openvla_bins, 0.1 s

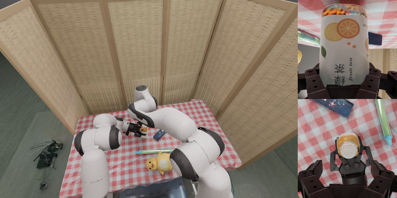R -43 159 1048, 1 69 72, -28 70 -66, 76. L -30 282 1168, 94 30 15, 12 -72 69, 52. Camera 1131, -1 -69 -72

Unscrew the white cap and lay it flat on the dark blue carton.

128 128 128 128 128 128 228 128 128 128 128 128 128 35
